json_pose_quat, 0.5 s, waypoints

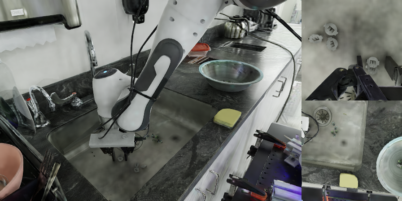R 596 246 15, 0 0 -100, 82 57 0, 40. Camera 193 590 572, 50 -69 -52, -82 -57 -3
{"arm": {"position": [0.596, 0.246, 0.015], "rotation": [0.000, 0.465, 0.885, -0.002], "gripper": 0.040}}

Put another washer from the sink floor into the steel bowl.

{"arm": {"position": [0.597, 0.245, 0.016], "rotation": [0.002, 0.465, 0.885, -0.001], "gripper": 0.000}}
